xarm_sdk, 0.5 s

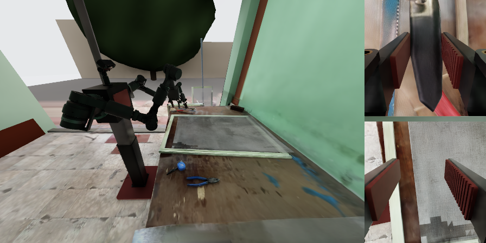R 481 -3 333, 10 49 -86, 98 -20 1, 50. L 613 638 65, 35 -23 -91, -38 -92 9, 32. Camera 521 -876 674, 1 87 -50, 100 -2 0
right.set_servo_cartesian([480.6, -3.1, 333.4, 179.6, -30.3, 78.8])
right.set_gripper_position(492)
left.set_servo_cartesian([613.4, 637.5, 65.3, 174.5, -23.8, -20.0])
left.set_gripper_position(321)

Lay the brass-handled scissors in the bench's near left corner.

right.set_servo_cartesian([479.9, -4.2, 328.7, 179.9, -29.6, 78.6])
right.set_gripper_position(510)
left.set_servo_cartesian([565.4, 780.0, 68.3, 179.6, -24.0, -8.0])
left.set_gripper_position(161)
